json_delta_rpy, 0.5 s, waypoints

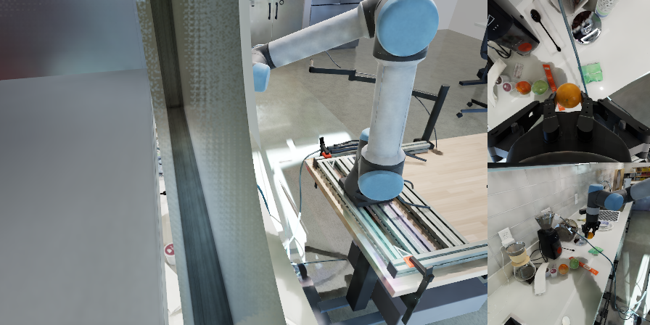R 529 -123 209, 10 0 -99, -55 -84 -5, 45. Camera 631 762 774, -19 -79 -58, -97 24 0

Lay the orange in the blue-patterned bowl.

{"arm": {"position": {"x": 90.7, "y": -230.5, "z": -16.1}, "rotation": {"roll": -1.3, "pitch": -5.0, "yaw": -12.8}, "grip": 0.29}}
